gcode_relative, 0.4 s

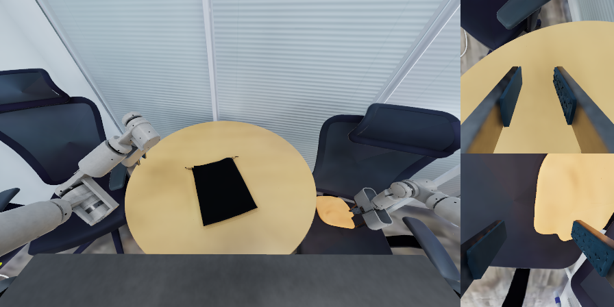R 378 -661 -133, 8 -11 -99, 99 -8 9, 69. L 544 432 138, 28 41 -87, 92 -38 12, 33. Base. Camera 60 0 653, 72 0 -70, 0 -100 0

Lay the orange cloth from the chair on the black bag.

T1 G91 G1 X0.0 Y0.0 Z-0.3 A0.0 B0.0 C0.0 S70.3
T2 G91 G1 X-11.0 Y35.7 Z5.9 A0.1 B0.1 C0.1 S31.4
